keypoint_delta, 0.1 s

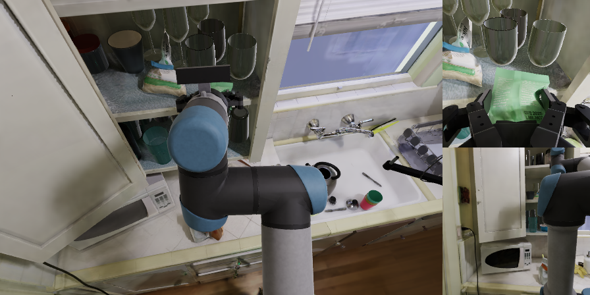R -22 393 422, 3 52 85, 100 -7 1, 64. Camera 1152, 0 82 57, 100 0 0

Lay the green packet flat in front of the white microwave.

R496505497541500499461506498
